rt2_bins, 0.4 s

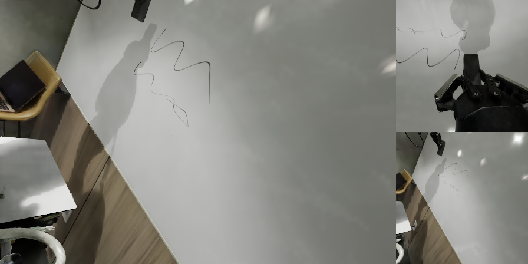R 567 316 617, 85 1 -53, -1 100 -1, 46. Camera 138 -455 501, 84 49 -24, 53 -66 53

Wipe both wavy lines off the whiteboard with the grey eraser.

0 128 127 127 128 128 128 238
